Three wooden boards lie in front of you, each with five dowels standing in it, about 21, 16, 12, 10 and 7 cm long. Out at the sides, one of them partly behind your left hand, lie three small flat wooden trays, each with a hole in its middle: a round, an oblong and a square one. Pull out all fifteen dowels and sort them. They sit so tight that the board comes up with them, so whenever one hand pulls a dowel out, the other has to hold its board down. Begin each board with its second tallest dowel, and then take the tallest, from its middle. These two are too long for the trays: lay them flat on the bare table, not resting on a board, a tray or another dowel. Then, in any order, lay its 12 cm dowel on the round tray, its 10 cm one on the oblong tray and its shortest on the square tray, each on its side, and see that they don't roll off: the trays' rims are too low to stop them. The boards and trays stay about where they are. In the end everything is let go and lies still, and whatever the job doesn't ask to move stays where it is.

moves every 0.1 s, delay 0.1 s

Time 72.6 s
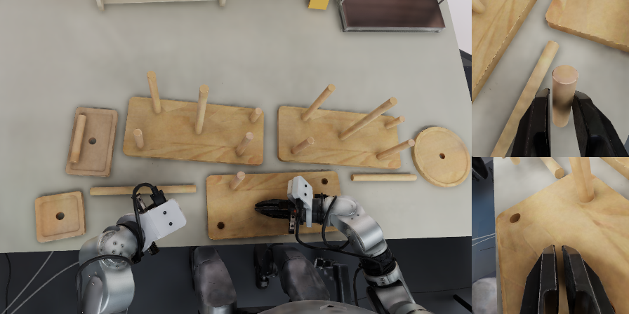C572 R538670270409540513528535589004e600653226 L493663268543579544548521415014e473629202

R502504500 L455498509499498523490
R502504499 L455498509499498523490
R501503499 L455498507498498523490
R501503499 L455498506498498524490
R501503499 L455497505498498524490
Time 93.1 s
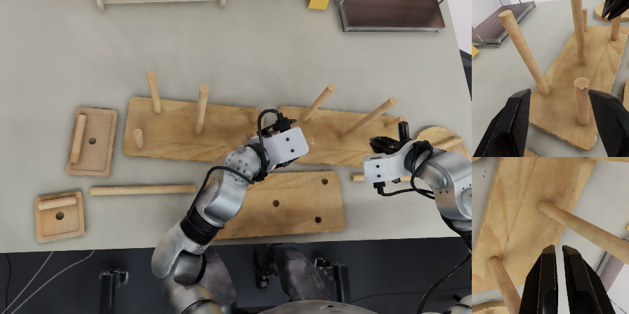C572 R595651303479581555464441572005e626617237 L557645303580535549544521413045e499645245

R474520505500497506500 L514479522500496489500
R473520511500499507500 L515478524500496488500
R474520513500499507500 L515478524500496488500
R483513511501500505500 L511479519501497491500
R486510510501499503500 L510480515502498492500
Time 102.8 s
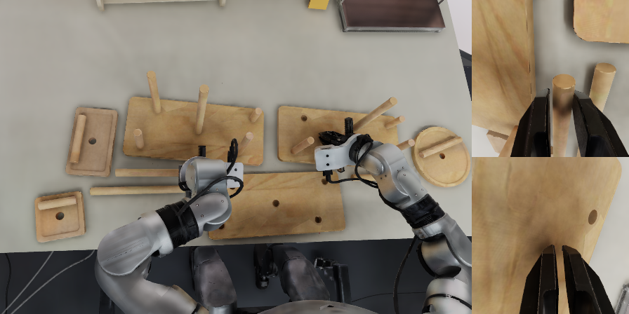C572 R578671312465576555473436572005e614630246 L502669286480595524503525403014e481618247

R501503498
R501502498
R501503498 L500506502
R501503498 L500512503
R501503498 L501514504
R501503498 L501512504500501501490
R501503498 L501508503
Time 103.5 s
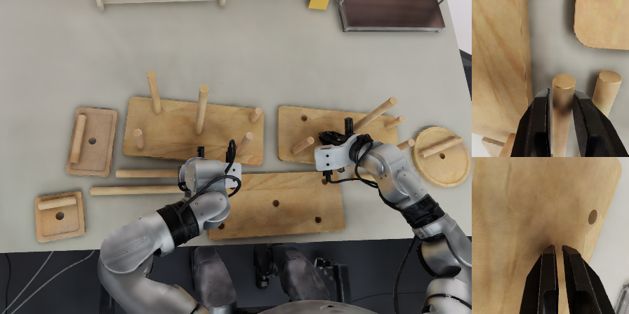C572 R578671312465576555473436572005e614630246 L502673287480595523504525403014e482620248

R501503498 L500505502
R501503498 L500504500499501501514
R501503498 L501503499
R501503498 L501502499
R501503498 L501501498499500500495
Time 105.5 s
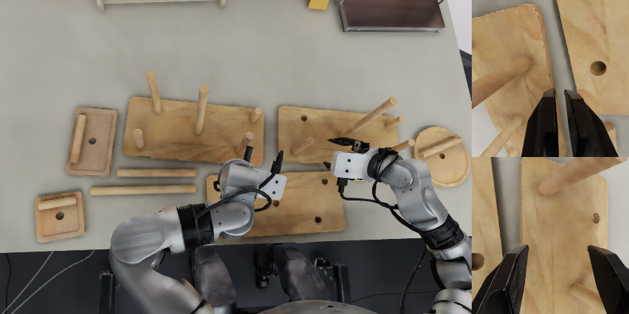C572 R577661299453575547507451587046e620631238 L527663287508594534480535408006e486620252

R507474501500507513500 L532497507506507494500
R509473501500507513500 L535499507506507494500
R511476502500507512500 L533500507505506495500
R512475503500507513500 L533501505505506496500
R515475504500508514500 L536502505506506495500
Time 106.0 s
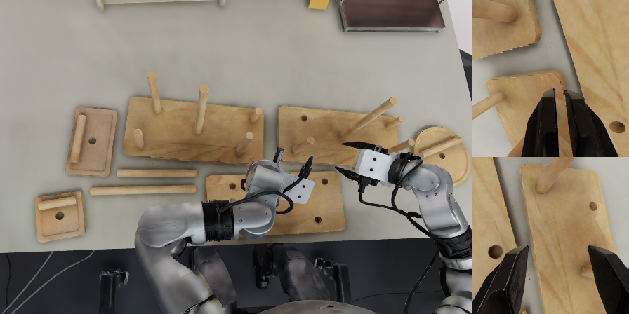C572 R582657296445570546524461589046e623630234 L542664288520590538473543414006e494624256

R516477505500508512500 L533501504505506495500
R516475508501508512500 L532501505506505496500
R518474511501508513500 L536502504506505496500
R517477511501508512500 L534501504506504496500
R517476515501509513500 L532500509507502496500
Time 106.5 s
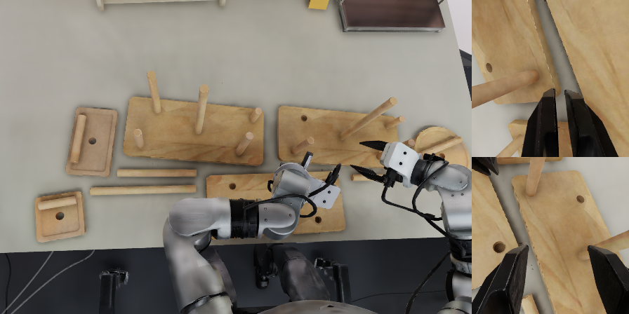C572 R589652296438563547540474588046e625630231 L559665289531585542469551420006e504628259

R517475519501510514500 L535499511508502496500
R514477518502509512500 L529499510507503497500
R509479519503508513500 L522499516508501498500
R506481520503508513500 L518499519508500498500
R505481521503508512500 L519498519508501498500
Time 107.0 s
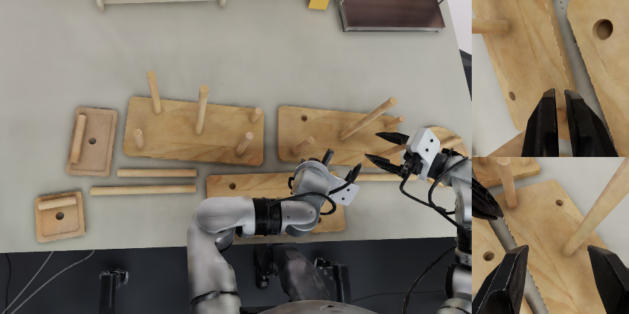C572 R595647301433553552554486583046e624630233 L571666294535580549470559425006e513630259

R504484515503506508500 L512498513506501498500
R502486513503505506500 L508498513505501498500
R500487513504504506500 L508497512504501498500
R499486514504504506500 L507498512503500498500
R500486513504504505500 L506498510503500498500
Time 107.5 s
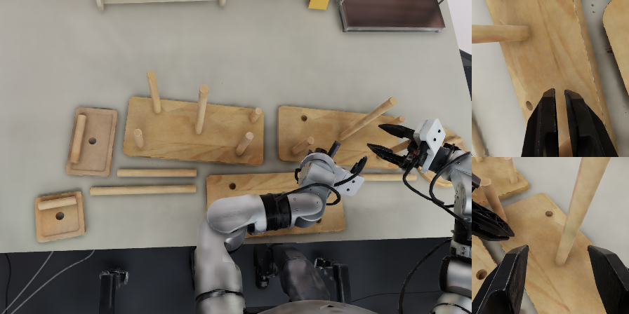C572 R596646305431547556561495579046e622631235 L574667300536576554471565430006e517631259

R500486512504504505500 L506497509503501498500
R500487512504504505500 L506497508503501498500
R500487512504503504500 L507497508503501498500
R500486512504503504500 L507496508503500498500
R499486509504502503500 L505496505
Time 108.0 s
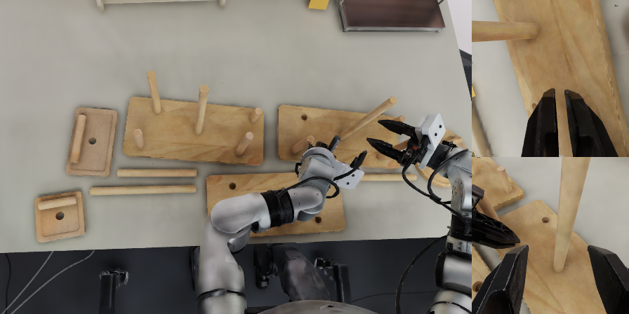C572 R596646308431543558564500577046e621631237 L576668304537573557472567431006e519631259

R499487507505502502500 L504495503
R499487507505501501500 L504495501
R499487506505501500500 L503495501
R499487506505501500500 L504495501
R500490504504501500500 L504495501
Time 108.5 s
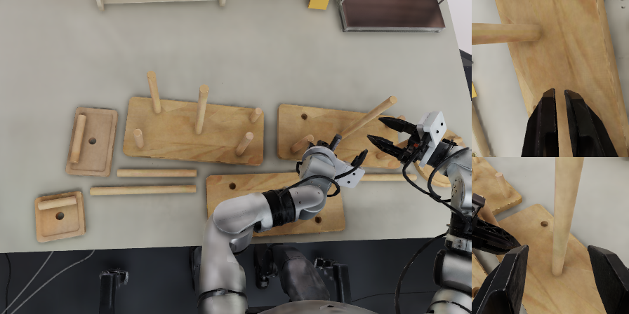C572 R596645309431541559565500576046e620631238 L576668304537573558473568432006e520631259

R500492503 L503496500
R500495502 L502498500
R500498501 L502498499
L501499500
hold
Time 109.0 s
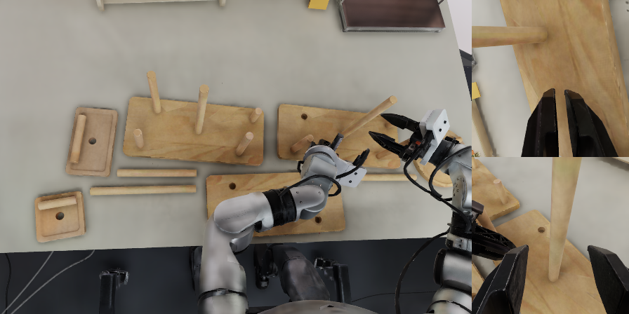C572 R596643310431539561566498575046e620631238 L577667305538572558473569433006e520631259

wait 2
R495503506500500500495 L499507502
R489507512500500501495 L499514504500501500500
R487509513499501501486 L498518502
R489511509498501500489 L497518499498501501500
R493508505498500499486 L494521494495499502500
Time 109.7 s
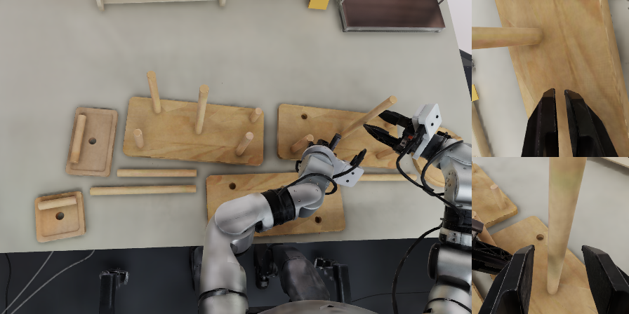C572 R593643313431537562566498575034e618631241 L577670305539571558473569433006e520632258

R495506503499500499491 L491525490492499504500
R497505502499500500473 L492520491493499503500
R497503501499500500477 L493519491493499503500
R498503500499500500487 L493518491493499503500
R498503500499500500487 L493518491494499503500
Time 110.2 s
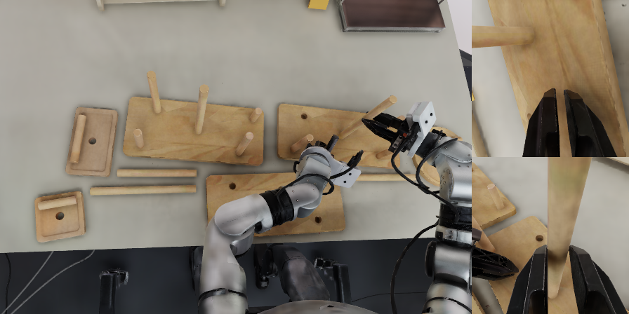C572 R591644315431538562566498575015e617631242 L577672305539572558473569433004e520633258

R498503500499500500487 L494517490494499503500
R496492502503499501490 L488530483488498505500
R494481504507498502490 L483543476483498507500
R493478505508497502490 L482546473481498508500
R494468504507497502490 L484542474482498507500
R494457504507497502490 L483541475482498507500
R495454502507498502490 L483546470481498507500e495513493
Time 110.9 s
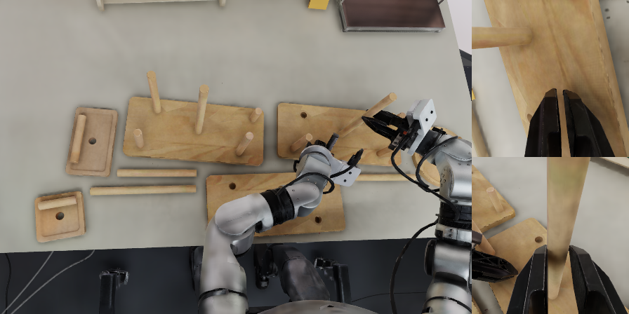C572 R591643315432539562567499574015e617631243 L577672306539571558473569433003e520633258

R494450502509497502490 L484543471481498507500
R503462501509498495490 L484539474482498508500
R515494497500501489490 L484539475483498508500
R521500495501501483490 L489527482488499506505
R524499494501501480490 L495515490494500503505
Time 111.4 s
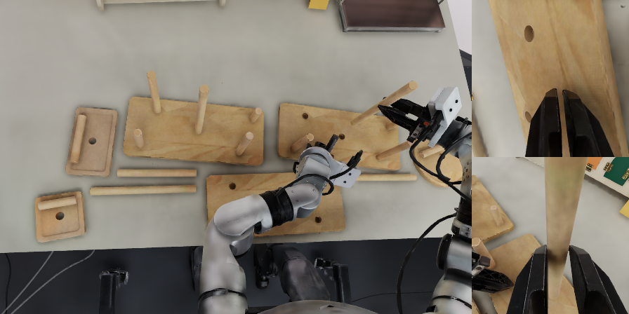C572 R593630316433538564565489575015e619625244 L577672305540572557474569432002e520634257

R518499495501500485490 L495515490494501503505
R519498495501500484490 L497507496497501502505
R524497494502501481490 L500499500501501501500
R531495492502502477490
R530496491501502477490 L498502499
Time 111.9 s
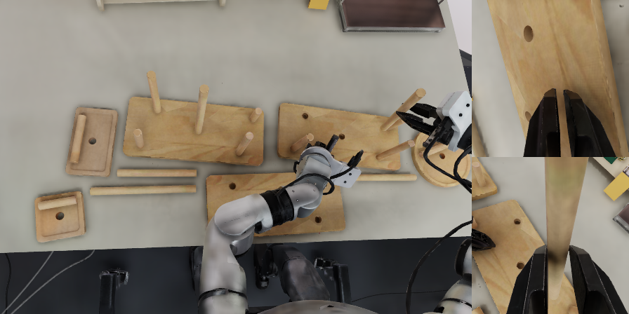C572 R602630313446554565561472574015e623619241 L577672305539572557473568432004e520633258

R529499488499502477490 L499503498
R528500485498501477490 L499504498
R526505480497500478490 L499504498
R524510478495500478490 L499504498
R520513477494500478490 L499503499
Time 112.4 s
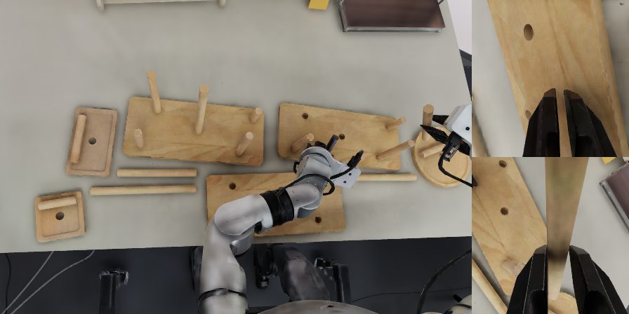C572 R614631306469571563549455575015e627613235 L577672305539572557473568432004e520633258

R518514478493500478490 L499503499
R517518478493500478490 L499503499
R516520479493500478490 L499503499
R515524481494500478490 L499503499
R514527483494499478490 L499503499
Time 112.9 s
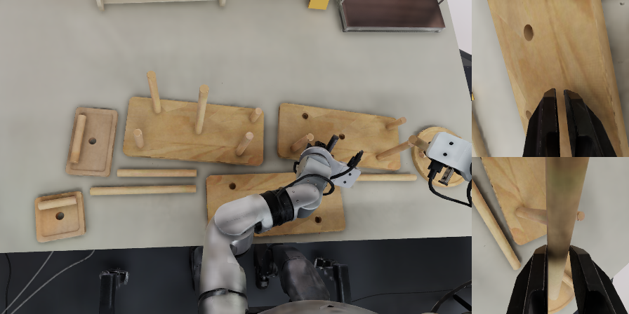C572 R620640296493584553531451582015e630610229 L577672305539572558473569433004e520633258

R512531483495499478490 L499503499
R512533484495499478490 L499502499
R511524488497500484490 L499502499
R510524488497500485490 L499502499
R509527485497500486490 L499502499
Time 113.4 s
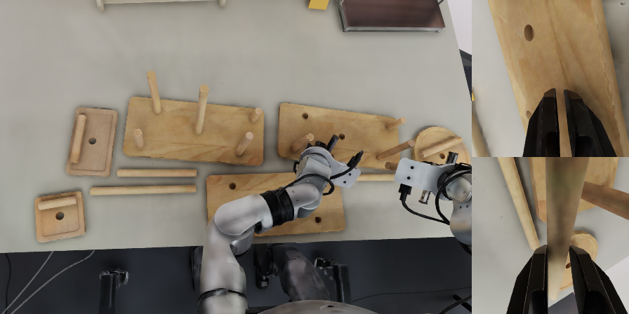C572 R622653289515588545514453587015e630611227 L577672305539572558472569433004e520633258

R508527485497499485490
R507517490499500489490 L500501499
R505512492500500491490
R504511492500500493490 L500502499
R502511491500499493490 L500501499
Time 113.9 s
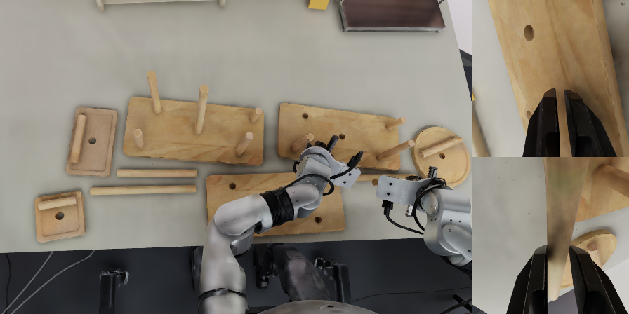C572 R623663283528587542505455589015e630615228 L577672305539572558472569433004e520633258

R502509492500499494490
R503507494501500494490
R503507495501500495490
R503506495500500496490
R503506495500500496490
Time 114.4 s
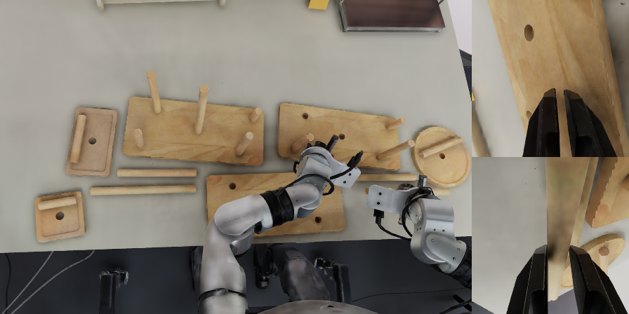C572 R622667280532585542500456590015e630617228 L577672305539572558472569433004e520633258

R502506495500500496490
R502504496500500496490
R503502498
R503500500
R503499500
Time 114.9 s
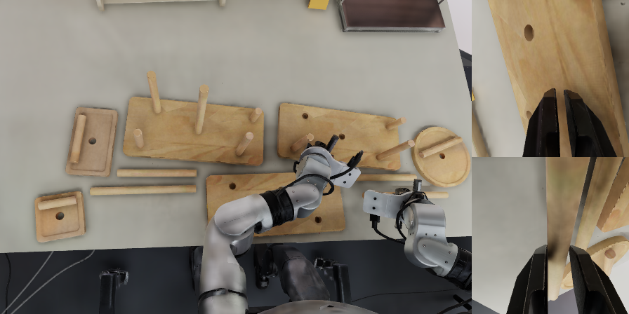C572 R622670278535584541498457590015e629619229 L577672305539572558472569433004e520633258

R504498501
R503499501 L499501499
R503499501 L499501499
R503499500 L500501498
R502500499 L500501498
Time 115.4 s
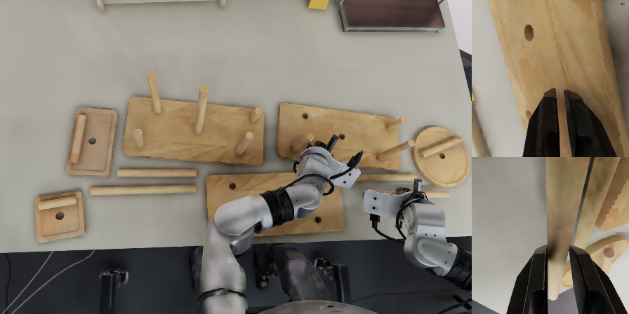C572 R622669278536583542497456590015e629619229 L577672305539572558472569433004e520633258

hold
hold
hold
R501505503
R501510506
R500512507501500499490
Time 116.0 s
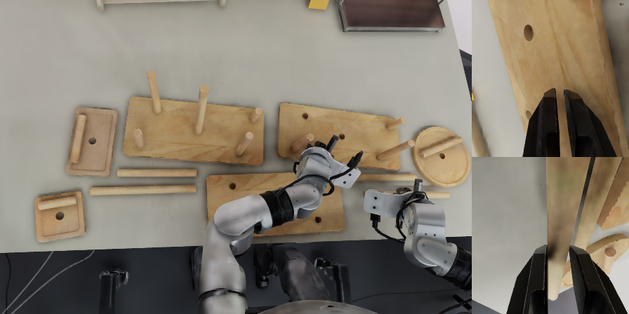C572 R623670279536583542498456590015e629619229 L577672305539572558473569433004e520633258

R499512506
R499508504
R499505503
R498502502500499500514
R498502502
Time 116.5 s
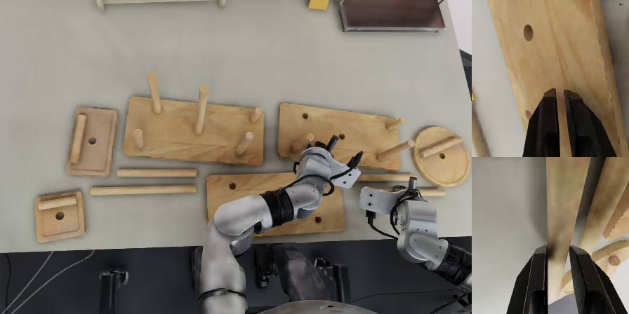C572 R623674280538583542498455589016e628622230 L577672305539572558473569433004e520633258

R498500502500499500505
R497500501500499500495
R497497500 L501497501
R497494500 L502492503502500499500
R497488495499499502500 L502484503
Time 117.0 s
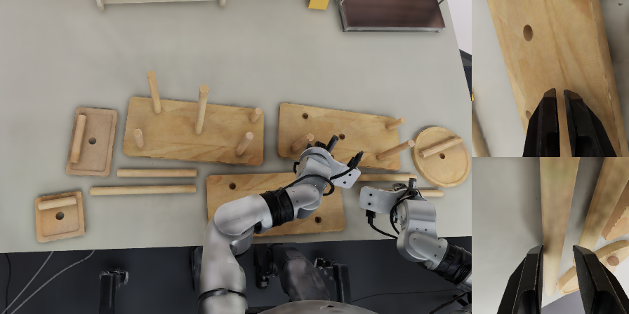C572 R623673281538582542497455589022e628622230 L577672305539572557472568433004e520633258

R498483491 L502476503
R504483496499503507500 L505473501503501497500
R509487502499507511500 L510471500504503494500
R508486510500508516500 L514473499504503493500
R506483515501509519500 L514474500504503492500
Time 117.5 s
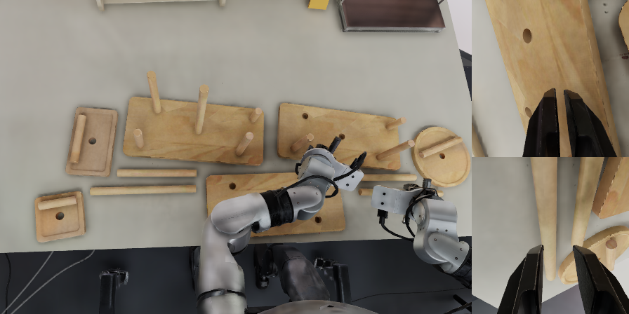C572 R626667279533586540505456590022e630617227 L576669302539575554470565430004e519632258

R501484516502508521525 L513478503504501493500
R498486516503508522525 L515480503504502493500
R495488515503507522513 L513484506504500494500
R493489515503507521500 L515485507505500493500
R490490514503506522500 L516485508505500493500
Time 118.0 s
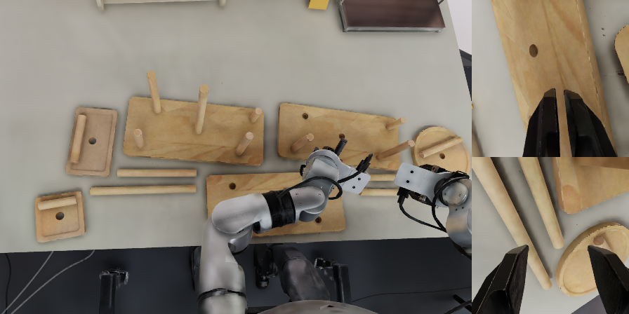C572 R626661286512591539529459586046e631615226 L580667300543574551472565430004e520632258

R490490513504505522500 L515486509505500494500
R490488513504505522500 L515486508505500494500
R490489512504505523500 L515485508505500494500
R490488511504505523500 L516485508505500494500
R491487511505505523500 L516485509505500495500
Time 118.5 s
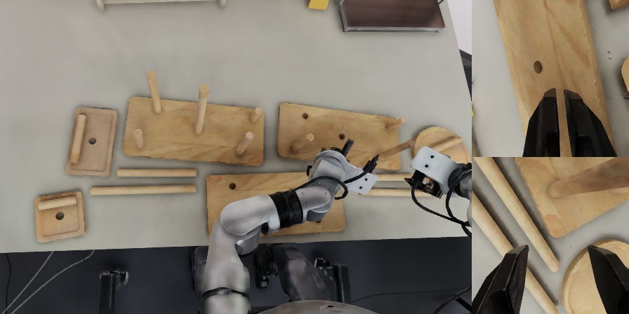C572 R624657291488589544549467581046e630617227 L584668300546573551474566429004e523632258

R491487510505504522500 L516485509505500495500
R492487509505504522500 L515485508505500495500
R493487509505504523500 L515487507505500494500
R493487508505504523500 L515487507505500494500
R495490505504502516500 L511487507505500495500
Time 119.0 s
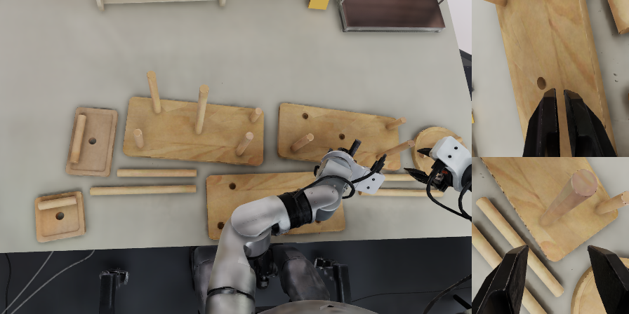C572 R621653295465579551563480575046e629620227 L589668300549571550476567429004e527632257

R494490505503502514500 L510488506505499496500
R493490505503501515500 L512487506505500496500
R493490505504501515500 L511488506505499496500
R493489506505501515500 L511488506505500496500
R492488506505501516500 L512489505505500496500
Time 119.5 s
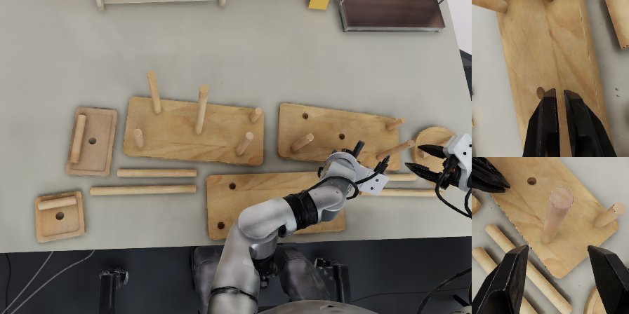C572 R620651297453568556569490571046e629622228 L592669300549571551477567429004e530632256

R493490505504501515500 L511490505504500496500
R494490504503500510500 L509488506504500496500
R495492503503500505500 L507486506505500496500
R496494502502499503500 L507485506505500496500
R496495502502499502500 L507485506505500496500
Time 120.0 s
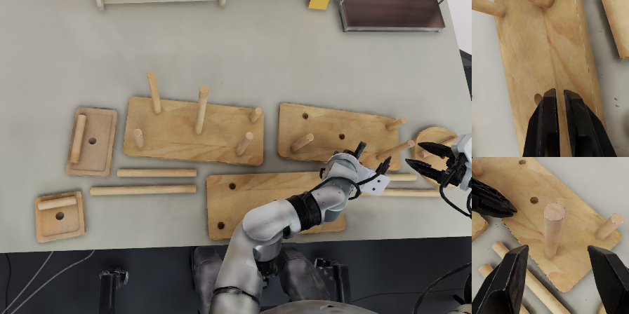C572 R620649298446560559572498569046e628624229 L593670300549571550477567429004e532632255

R496495501 L506486506505500497500
R496496501 L506485506505500497500
R496496501 L505489504504500497500
R498498501 L503494502
R498498501 L502496501
